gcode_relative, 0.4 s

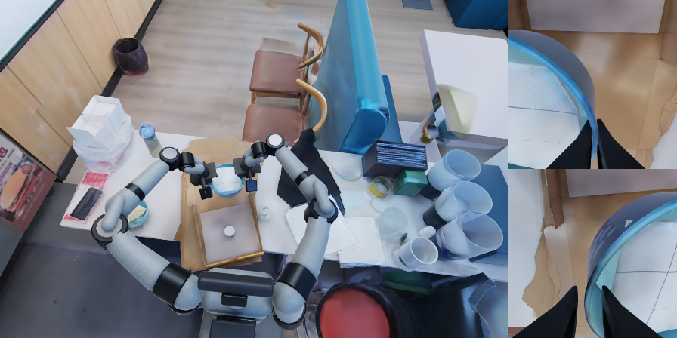R 457 34 193, 1 18 -98, -27 95 17, 19. L 416 169 192, 7 -15 -99, -31 94 -17, 4. Camera -101 -42 1186, 51 3 -86, 9 -100 1

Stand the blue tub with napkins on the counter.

T1 G91 G1 X1.1 Y-3.7 Z19.2 A0.0 B0.0 C0.0 S20.5
T2 G91 G1 X-0.5 Y16.0 Z-3.3 A0.0 B0.1 C3.4 S0.0
